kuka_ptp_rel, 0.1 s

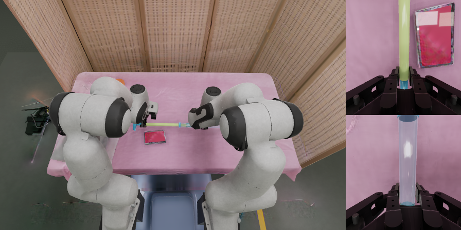R joints 5 10 5 -149 -3 158 57, 432 -170 58, -1 0 -100, -100 -2 1, 26. L joints -7 10 -2 -149 2 159 33, 426 177 54, -1 0 -100, -100 -1 1, 17. Camera -147 2 1131, 51 1 -86, 4 -100 2

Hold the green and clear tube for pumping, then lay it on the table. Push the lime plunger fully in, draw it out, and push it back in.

R: PTP_REL {A1 -0.09, A2 0.03, A3 0.06, A4 -0.05, A5 -0.04, A6 0.08, A7 0.01}
R: GRIP(0.2)
L: PTP_REL {A1 -1.17, A2 0.36, A3 -0.37, A4 0.62, A5 0.22, A6 -0.27, A7 -1.75}
L: GRIP(0.1)
